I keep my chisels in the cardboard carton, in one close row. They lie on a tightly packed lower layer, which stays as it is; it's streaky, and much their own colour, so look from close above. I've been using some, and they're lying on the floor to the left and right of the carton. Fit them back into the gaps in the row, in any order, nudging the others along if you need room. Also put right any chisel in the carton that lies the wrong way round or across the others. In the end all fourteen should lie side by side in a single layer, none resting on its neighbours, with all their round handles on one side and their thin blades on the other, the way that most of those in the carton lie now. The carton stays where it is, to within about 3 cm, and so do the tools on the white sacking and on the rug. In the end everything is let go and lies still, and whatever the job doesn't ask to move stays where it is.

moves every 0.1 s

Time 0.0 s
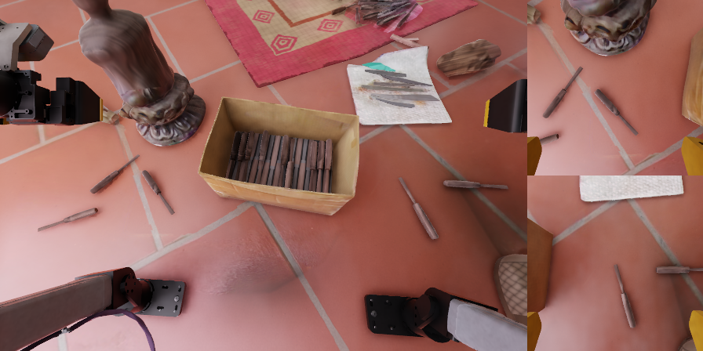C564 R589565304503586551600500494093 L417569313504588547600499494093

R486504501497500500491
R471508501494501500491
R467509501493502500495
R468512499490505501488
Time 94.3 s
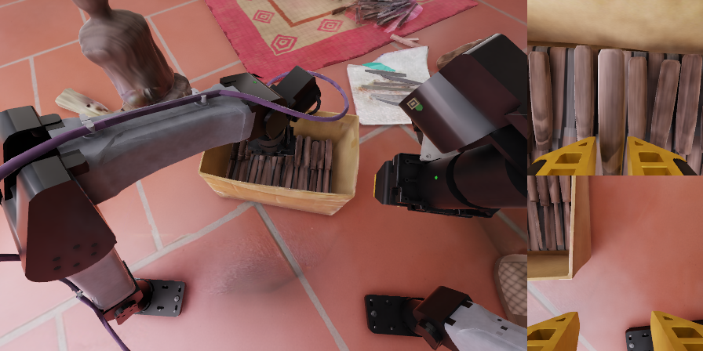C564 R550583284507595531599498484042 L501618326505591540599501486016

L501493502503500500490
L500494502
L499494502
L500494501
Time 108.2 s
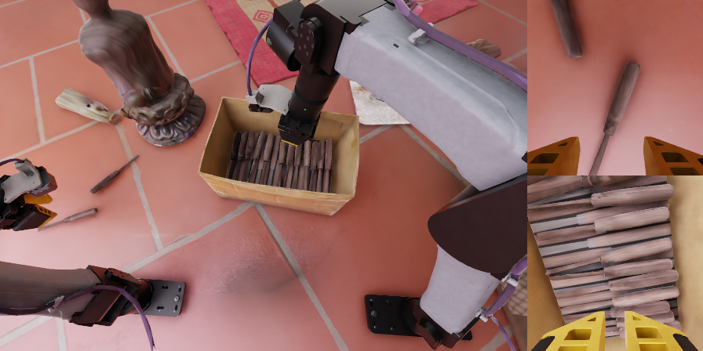C564 R511600322481598508533499594008 L366623290524596516558499419039

R477524512499486505500
R478522512500489506491
R480516511501491506491
R480515510502492507500
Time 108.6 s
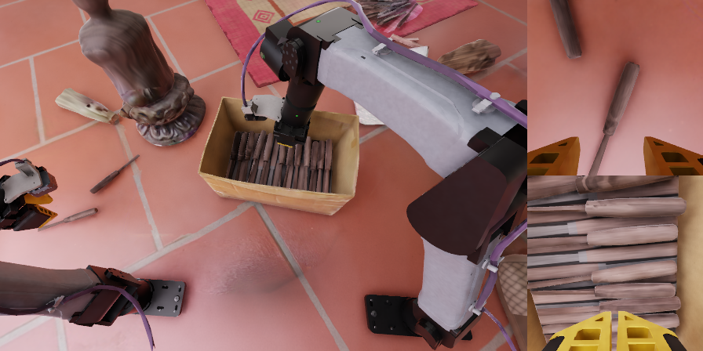C564 R508609326481598505524500597000 L366623290525596516558499419039

R482517508500493506500
R483517505499494505500
R485517502498494504500
R485517501498495504500
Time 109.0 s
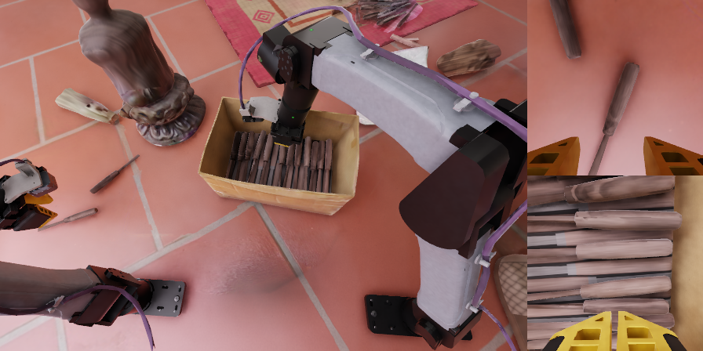C564 R506612328480598506522498598000 L366623290525596516558499419039

R486515500498495504500
R486516500498495504500
R487517499497495504500
R488516498497495504500
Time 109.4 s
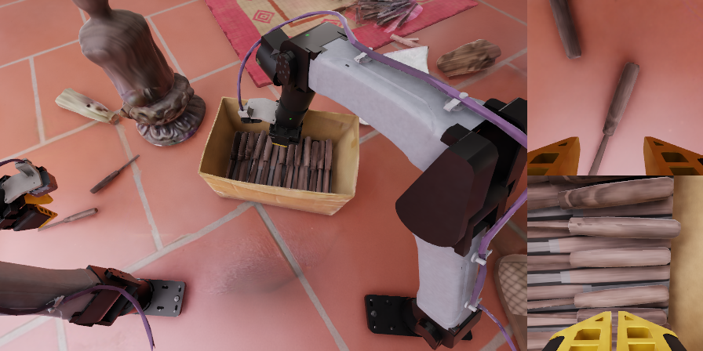C564 R505614329479598507520498598000 L366623290525596516558499419039

R488513497497495504500
R489511496497496504500
R489509496497496504500
R490509496496496503500
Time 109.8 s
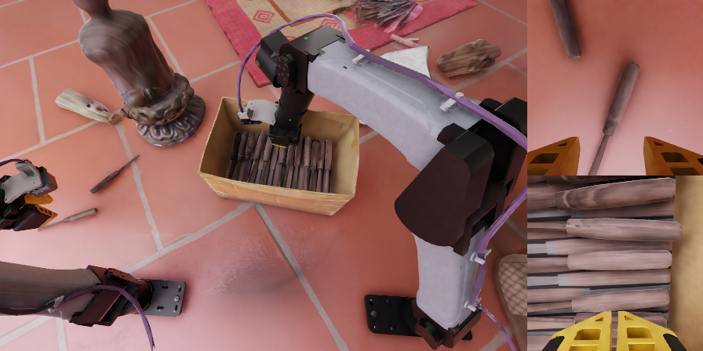C564 R505615330479598507520497598000 L366623290525596516558499419039

R490509496496496503500
R491507496497497503500
R493501498499498503500
R495496500
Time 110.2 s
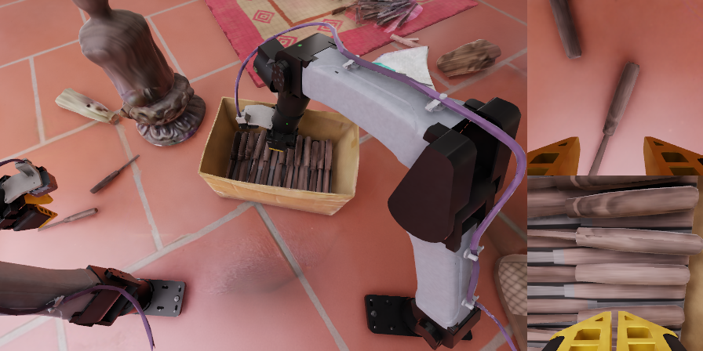C564 R502618328477597502517502599000 L366623290525596516558499419039

R498497501
R500497501
R501497501
R501497501
R501497501
R501497501
R501498500
R501498500
R501498500
R501498500
R501498500
R501498500
R501498500
R501498500
R501498500
R501498500
R501498500
R501504500
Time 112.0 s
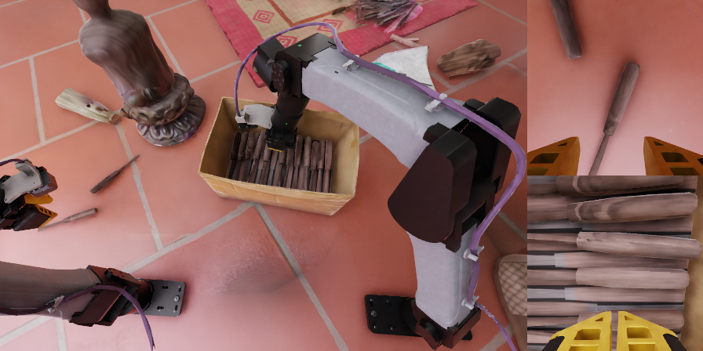C564 R502618328476597502516502599000 L366623290524596516558499419039

R501511500
R501516501
R501516502
R498513505
